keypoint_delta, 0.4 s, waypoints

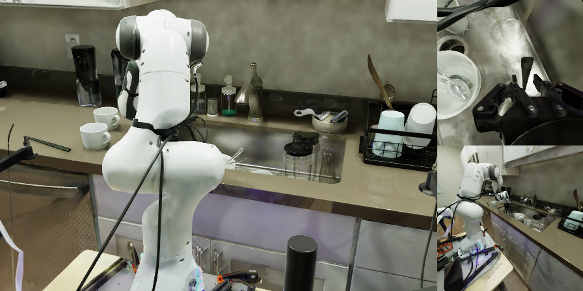R -138 693 1349, 36 88 -30, -63 0 -77, 40. Camera 604, 0 40 92, 100 0 0

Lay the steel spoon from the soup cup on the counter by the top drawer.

R500500500475499467525499528
